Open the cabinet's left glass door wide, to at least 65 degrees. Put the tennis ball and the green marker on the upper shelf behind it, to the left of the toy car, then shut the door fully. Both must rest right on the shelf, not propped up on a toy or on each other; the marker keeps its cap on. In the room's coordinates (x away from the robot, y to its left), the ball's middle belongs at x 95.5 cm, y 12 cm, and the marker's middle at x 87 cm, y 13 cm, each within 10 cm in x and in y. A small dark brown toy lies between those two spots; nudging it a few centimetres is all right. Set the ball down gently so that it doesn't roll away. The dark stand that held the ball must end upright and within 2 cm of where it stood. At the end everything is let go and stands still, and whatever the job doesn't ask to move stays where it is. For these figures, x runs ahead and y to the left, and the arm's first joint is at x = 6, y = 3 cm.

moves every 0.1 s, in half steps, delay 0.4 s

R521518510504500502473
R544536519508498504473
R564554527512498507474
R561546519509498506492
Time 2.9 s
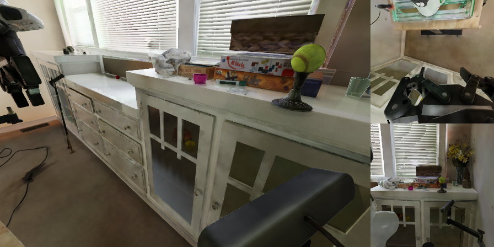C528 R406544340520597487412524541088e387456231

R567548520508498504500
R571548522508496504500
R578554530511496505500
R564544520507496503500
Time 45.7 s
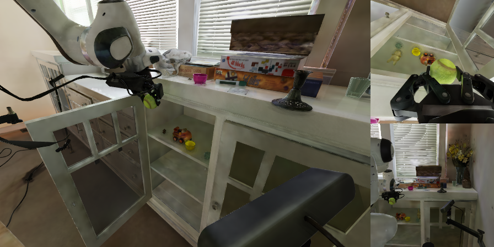C528 R466560406515590541406500534064e416450286

R479570548517500496490
R481570551518502495490
R482568548517502496490
R487550535513500498490
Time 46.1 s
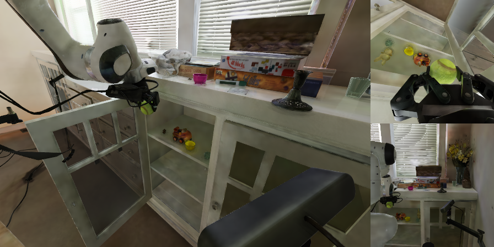C528 R460571412513589544404501528064e421453294

R497538536515502497490
R506528534515506497490
R511526534516508494490
R508528533514508496490
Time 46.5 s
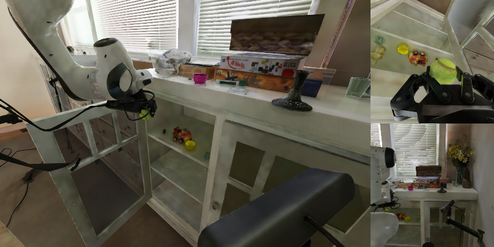C528 R456580417515585551404501528064e423457302

R507526532512506497490
R508526530512508497490
R513524527512508497490
R515524526512508497490
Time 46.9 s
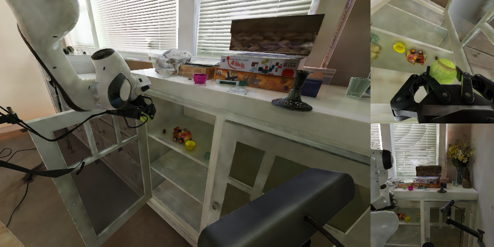C528 R456583420518581556404501529064e420460309

R516522523511508498490
R517518518508506497490
R516514513506506498490
R517510510504506499490
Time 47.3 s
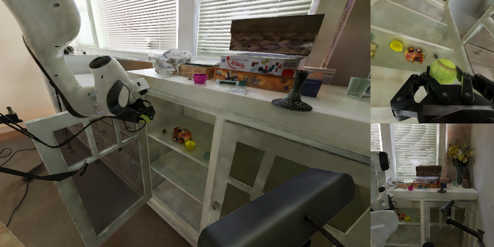C528 R455586424519578559405500531064e418463314

R517506508504506499490
R516506506503506498490
R516506506502506499490
R512508504
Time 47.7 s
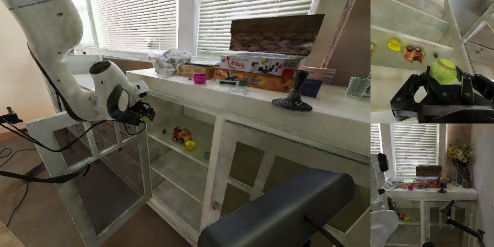C528 R454587425520576561405500531064e417465317

R508508504
R507504503
R503502501
hold
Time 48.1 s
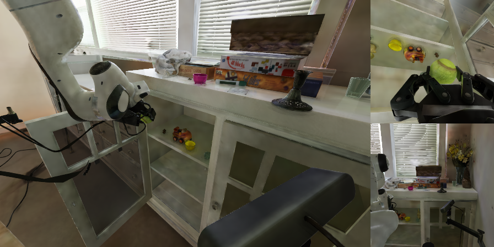C528 R456587426521576562406499534064e417466317

hold
hold
hold
hold
